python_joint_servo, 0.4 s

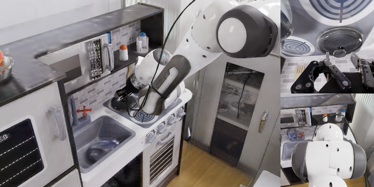R joints -14 40 2 -109 -15 189 8, 762 -130 112, 64 -8 -76, 13 99 0, 56. Camera 82 531 737, 56 -63 -54, -75 -66 -1
arm.servo_j([-0.251, 0.693, 0.038, -1.910, -0.258, 3.301, 0.136])
arm.gripper.move(0.056)

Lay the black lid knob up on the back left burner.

arm.servo_j([-0.278, 0.436, 0.047, -2.199, -0.268, 3.316, 0.138])
arm.gripper.move(0.087)
